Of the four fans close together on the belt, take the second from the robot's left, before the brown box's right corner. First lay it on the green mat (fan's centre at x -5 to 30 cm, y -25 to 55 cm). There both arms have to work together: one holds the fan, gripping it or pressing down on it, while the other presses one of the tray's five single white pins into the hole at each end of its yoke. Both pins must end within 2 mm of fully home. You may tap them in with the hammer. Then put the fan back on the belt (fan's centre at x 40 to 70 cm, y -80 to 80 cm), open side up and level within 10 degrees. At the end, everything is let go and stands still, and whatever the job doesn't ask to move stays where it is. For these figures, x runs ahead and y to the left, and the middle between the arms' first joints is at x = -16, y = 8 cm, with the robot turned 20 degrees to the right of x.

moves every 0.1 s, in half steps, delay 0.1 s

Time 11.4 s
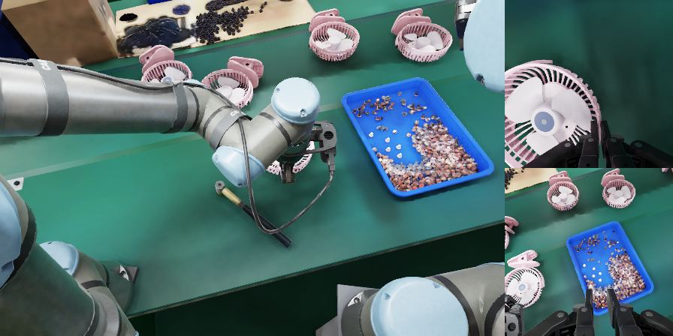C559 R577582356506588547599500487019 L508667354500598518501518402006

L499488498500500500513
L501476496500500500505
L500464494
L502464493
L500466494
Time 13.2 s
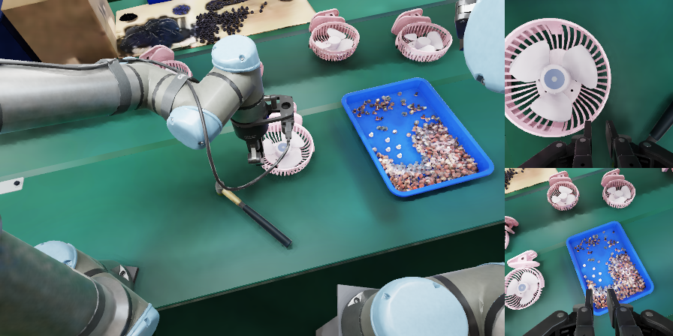C559 R577582356506588547599500487019 L488660359516598494498494400019

L416474526483500451500
L424464530490498446500
L431458534502494444500
L441454537509492446500
L447456537516490452500
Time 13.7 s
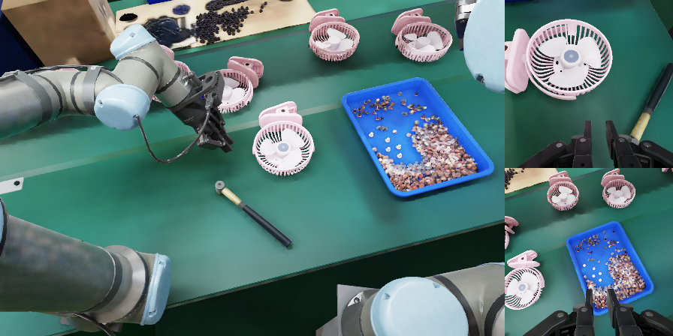C559 R577582356506588547599500487019 L471653366555583489496490401019

L455460536517490463500
L463468529514490472500
L477480520509492484500
L490490508506496492500
hold
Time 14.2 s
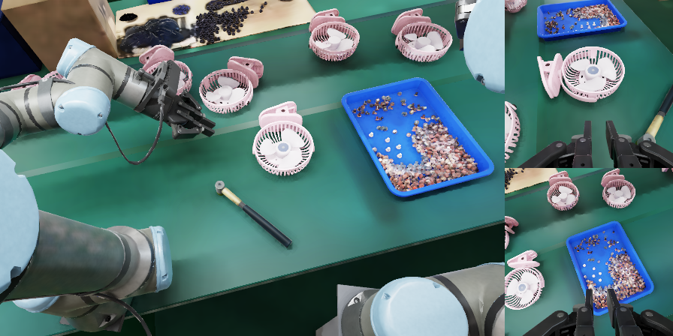C559 R577582356506588547599500487019 L464646372570571501501500400019

hold
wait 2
R499508509497498499500
R498534530493496498500
R496574563484490495500
R496620588477486493500
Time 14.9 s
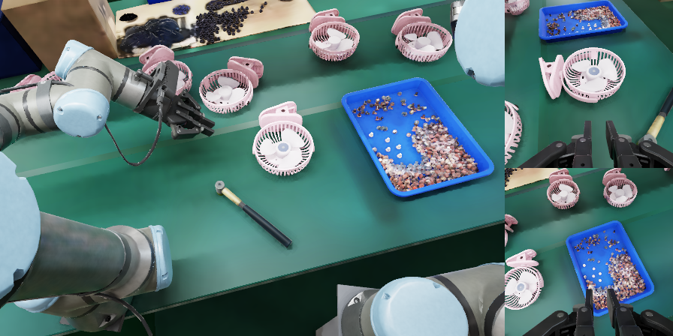C559 R577587361506590544599498489019 L464646372571571501501500400019

R499660602470480493500
R503694601466478495500
R509718590463476498500
R515732569464476500500
R519732544465478501500
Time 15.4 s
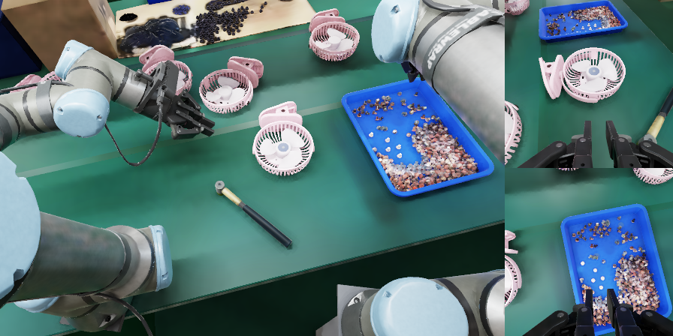C559 R578630382504598520600494508019 L464646372571571501501500400019

R520720521467480503500
R518692502472482503500
R515650493480486505500
R509594490487490505500
R504542494494496502500
